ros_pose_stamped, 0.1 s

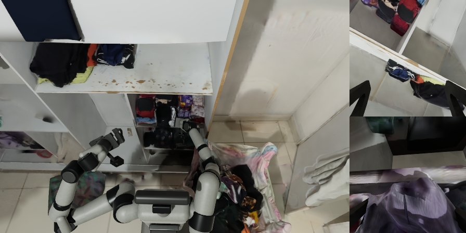R 623 -95 -373, 58 -6 -81, 12 99 1, 76. L 279 240 91, 80 -4 -60, -27 86 -43, 89. Camera -137 -41 920, 53 1 -85, 2 -100 0
right_pose: {position: {x: 0.6233, y: -0.0953, z: -0.3730}, orientation: {x: 0.058, y: 0.951, z: -0.015, w: 0.305}}
right_gripper: {position: 0.0761}
left_pose: {position: {x: 0.2787, y: 0.2401, z: 0.0911}, orientation: {x: -0.225, y: 0.865, z: -0.136, w: 0.428}}
left_gripper: {position: 0.0894}

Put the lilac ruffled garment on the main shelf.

right_pose: {position: {x: 0.6223, y: -0.0965, z: -0.3675}, orientation: {x: 0.062, y: 0.950, z: -0.016, w: 0.304}}
right_gripper: {position: 0.0358}
